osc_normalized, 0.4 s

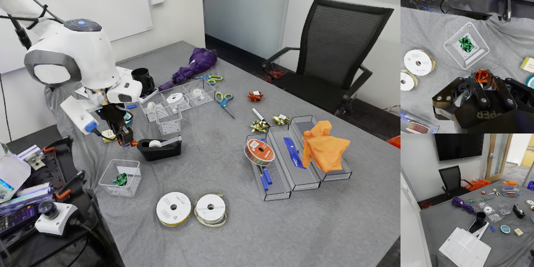R 348 -184 148, -3 4 -100, -10 99 4, 31. Camera 271 -752 633, 39 63 -67, 81 -58 -7

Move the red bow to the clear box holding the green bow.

[-0.141, -0.082, -0.038, -0.012, 0.001, -0.055, 0.28]
